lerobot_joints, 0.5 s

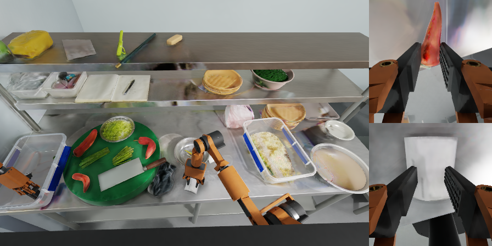R joints 129 -103 -112 -57 5 98 45, 406 -69 17, 0 1 -100, -32 -95 -1, 33. L joints -105 -47 108 -61 -67 89 16, 350 620 27, -21 -36 -91, -4 -93 37, 22. Torso joints 54. Base. Camera 58 1 853, 66 -4 -75, -3 -100 2
{"right_j1.pos": 129.3, "right_j2.pos": -103.0, "right_j3.pos": -112.3, "right_j4.pos": -57.2, "right_j5.pos": 5.1, "right_j6.pos": 97.7, "right_j7.pos": 44.8, "right_grip.pos": 46, "left_j1.pos": -105.1, "left_j2.pos": -46.8, "left_j3.pos": 107.7, "left_j4.pos": -61.4, "left_j5.pos": -66.8, "left_j6.pos": 88.8, "left_j7.pos": 15.7, "left_grip.pos": 30, "t1.pos": 54.1, "forward.pos": 0.0, "left.pos": 0.0, "turn_left.pos": 0.0}

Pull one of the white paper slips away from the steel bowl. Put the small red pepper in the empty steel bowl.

{"right_j1.pos": 128.5, "right_j2.pos": -102.0, "right_j3.pos": -112.8, "right_j4.pos": -59.4, "right_j5.pos": 5.7, "right_j6.pos": 98.6, "right_j7.pos": 43.1, "right_grip.pos": 49, "left_j1.pos": -105.0, "left_j2.pos": -46.5, "left_j3.pos": 107.9, "left_j4.pos": -62.3, "left_j5.pos": -67.1, "left_j6.pos": 89.4, "left_j7.pos": 15.2, "left_grip.pos": 21, "t1.pos": 54.1, "forward.pos": 0.0, "left.pos": 0.0, "turn_left.pos": 0.0}
